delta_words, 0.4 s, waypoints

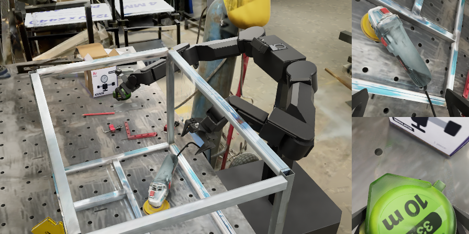R -278 1112 1844, -52 79 32, 52 0 85, 91. L 56 958 1223, -62 78 -6, -56 -39 73, 89. Camera 1175, 0 56 83, 100 0 0

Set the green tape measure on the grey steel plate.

R right 22 down 18 near 27 ccw 6 close 41 L right 0 open 1
